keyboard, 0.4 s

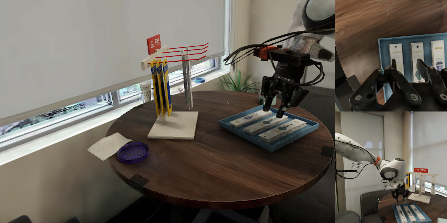R 293 293 615, -30 95 -6, -41 -7 91, 47. Camera 386, -4 39 92, 100 9 0

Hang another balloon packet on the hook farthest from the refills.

> d12 f21 s4 i1 q3 l8 x1
